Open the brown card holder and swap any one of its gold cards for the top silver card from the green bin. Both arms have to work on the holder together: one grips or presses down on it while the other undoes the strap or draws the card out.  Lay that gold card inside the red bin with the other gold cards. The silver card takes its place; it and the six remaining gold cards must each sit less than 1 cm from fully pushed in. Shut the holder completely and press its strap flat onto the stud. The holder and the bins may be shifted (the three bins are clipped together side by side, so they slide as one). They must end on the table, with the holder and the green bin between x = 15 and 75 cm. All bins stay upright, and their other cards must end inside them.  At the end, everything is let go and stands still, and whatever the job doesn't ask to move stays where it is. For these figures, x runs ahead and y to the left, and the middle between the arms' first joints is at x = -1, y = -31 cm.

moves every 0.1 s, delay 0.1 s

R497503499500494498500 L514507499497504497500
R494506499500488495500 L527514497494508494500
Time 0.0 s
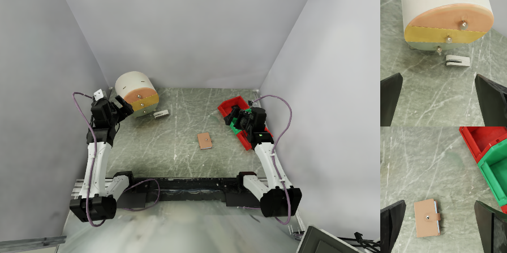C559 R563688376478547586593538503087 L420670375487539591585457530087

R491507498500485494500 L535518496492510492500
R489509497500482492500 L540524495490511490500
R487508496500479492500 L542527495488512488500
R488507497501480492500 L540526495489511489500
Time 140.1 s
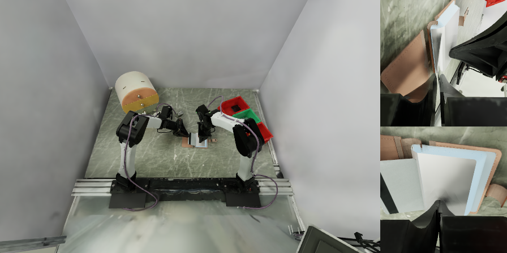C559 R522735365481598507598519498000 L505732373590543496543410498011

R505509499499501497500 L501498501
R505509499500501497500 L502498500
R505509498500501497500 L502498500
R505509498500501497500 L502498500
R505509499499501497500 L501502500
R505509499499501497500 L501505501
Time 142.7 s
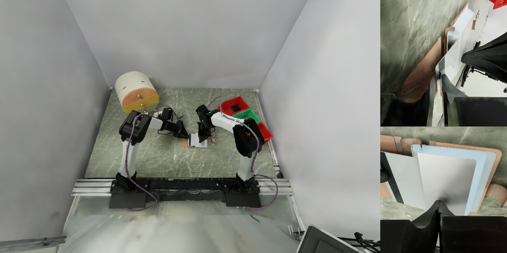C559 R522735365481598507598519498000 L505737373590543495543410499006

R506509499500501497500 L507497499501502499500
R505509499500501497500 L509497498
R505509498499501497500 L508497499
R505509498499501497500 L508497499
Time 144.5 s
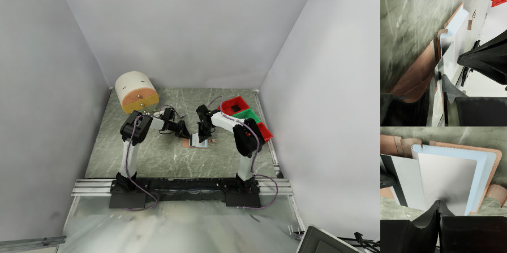C559 R522735365481598507598519498000 L508737372591542494542409496006

R505509499500501497500
R505509499500501497500
R505509499500501497500 L503500500
R505509499500501497500 L507499500
R505509499500501496500 L511499501
R505509499500501496500 L514499501
R505509499500501497500 L516498501
R505509499500501497500 L517498500
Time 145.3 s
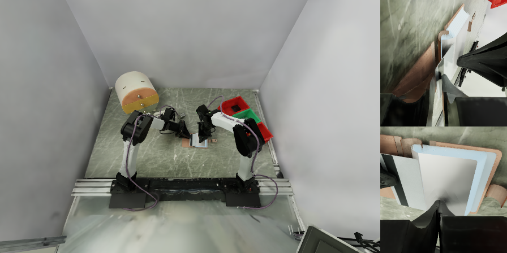C559 R522735365481598507598519497000 L509736373591542494542409499006

R504509499500500497500 L516499500
R504509499500500497500 L512501502
R504509499500500497500 L510500503
R504509499500501497500 L507500503
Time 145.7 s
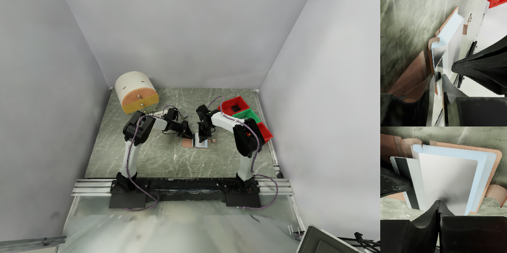C559 R522735365481598507598519497000 L514736372591541492541409498006

R504509499500501497500 L504500503
R504509499500501497500 L502500503
R504509499500500497500 L502500503
R504509499500500497500 L502501503
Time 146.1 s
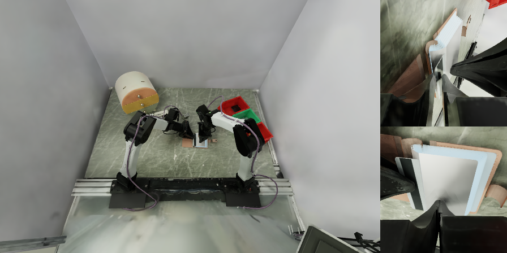C559 R522735365481598507598519497000 L514736372591542492542409498006

R504509499500500497500 L501500503
R504509499500501497500 L501500503
R504509499500501497500 L500500503
R504509499500501497500 L499500503
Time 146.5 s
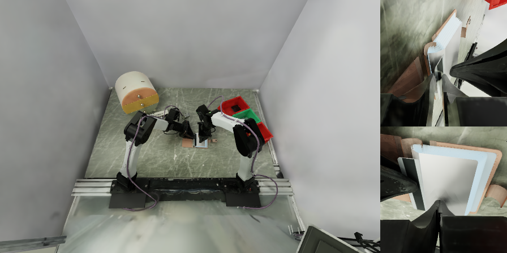C559 R522735365481598507598519497000 L515736372591542493542409497006

R504509499500500497500 L499500503
R504509499500500497500 L499500503
R504509499500501497500 L499500502
R504509499500501497500 L499500502
R504509499500501497500 L499500502
R504509499500500497500
R504509499500500497500
R504509499500501497500
R504509499500501497500
R504509499500501497500 L499500501500500501509
R504509499500500497500 L499500500500500501509
R504509499500500497500 L499500500500501500507
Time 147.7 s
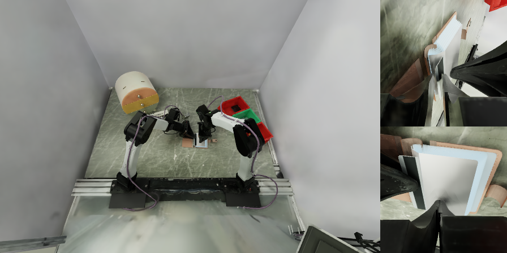C559 R522735365481598507598519497000 L515737373590543495543410497014

R504509499500500497500 L499499497
R504509499500501497500 L500499497
R504509499500501497500 L500499496
R504509499500501497500 L496499497499501500500
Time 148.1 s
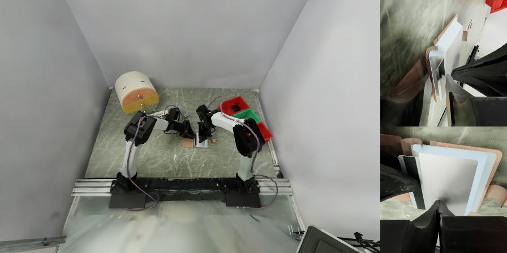C559 R522735365481598507598519497000 L515737373590543495543410497014

R504509499500500497500 L492500497498500500500
R504509499500500497500 L490500497498499500500
R504509499500500497500 L487500497497498500500
R504509499500501497500 L485500496497498500500
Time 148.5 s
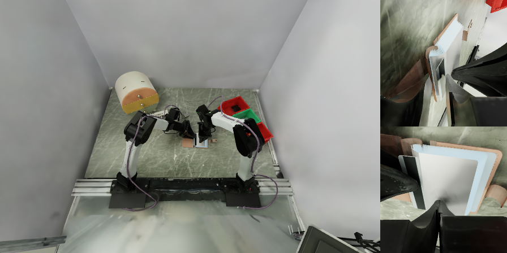C559 R522735365481598507598519497000 L515737373590543495543410497014

R504509499500501497500 L483501496497497501500
R504509499500501497500 L484501495497497501500
R505509499500500496500 L487501495498498501500
R505509499500500496500 L491501495
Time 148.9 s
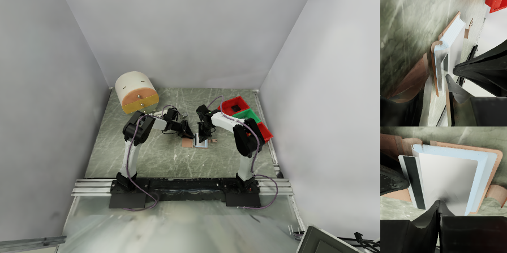C559 R522735365481598507598520497000 L512737373590543495543410499014

R505509499500501496500 L492501495
R505509499500501496500 L492500495
R505509499500501496500 L493500495
R505509499500500496500 L494500496
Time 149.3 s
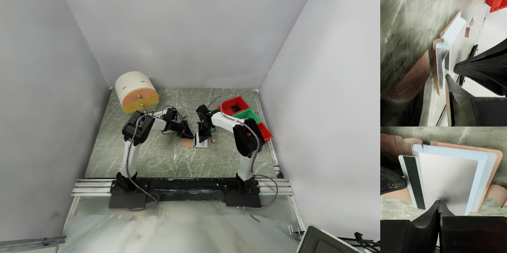C559 R522735365481598507598520497000 L511737373590543496543410499014

R505509499500501496500 L497500498
R505509499500501496500
R505509499500501496500
R505509499500501496500
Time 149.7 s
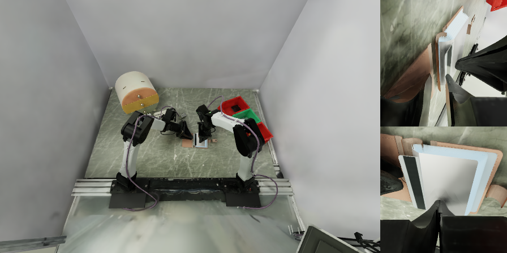C559 R522735365481598507598520497000 L510737372590543496543410500014

R505509499500500496500 L500500500499499501486
R505509499500500496500 L500500500499499500486
R505509499500501496500 L500499500500500500493
R505509499500501496500 L501497502
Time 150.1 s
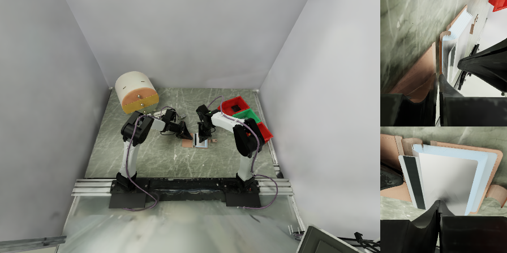C559 R522735365481598507598520497000 L510738371590544496544410501000

R505509499500501496500 L502496502
R505509499500500496500 L502496503
R505509499500501496500 L501493503
R505509499500501496500 L501491503502500498500
R505509499500501496500 L501491503
R505509499500500496500 L501493502
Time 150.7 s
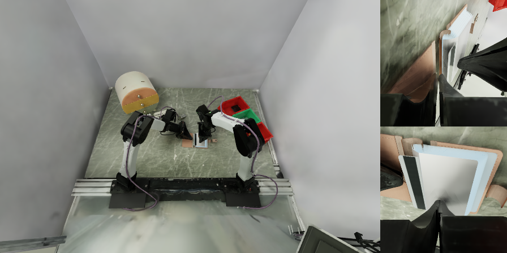C559 R522735365481598507598520497000 L510737371590544496544410501000

R505509499500501496500 L501495502
R505509499500501496500 L500498501
R505509499500501496500 L500498501
R505509499500501496500 L500498501
R505509499500500496500 L500498501
R505509499500500496500 L501498501
R505509499500501496500 L501498500
R505509499500501496500 L501498500
R505509499500501496500 L501498500
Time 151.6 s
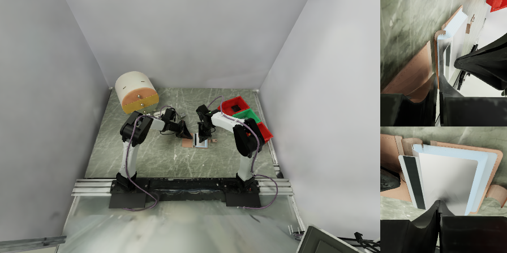C559 R522735365481598507598520497000 L509736372590544497544410500000

R505509499500501496500
R505509499500500496500
R505509499500500496500 L506499499501501499500
R505509499500501496500 L511498499501503499500
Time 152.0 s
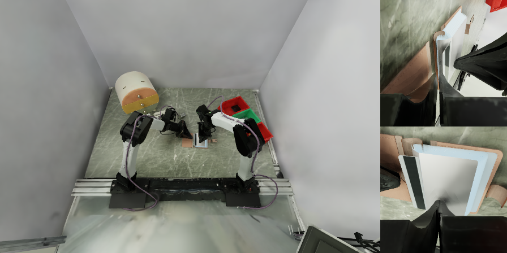C559 R522735365481598507598520497000 L510736372590543497543410499000

R505509499500501496500 L510499499
R505509499500501496500 L512499500501503499500
R505509499500501496500 L515500498501504499500
R505509499500501496500 L517501497501504499500
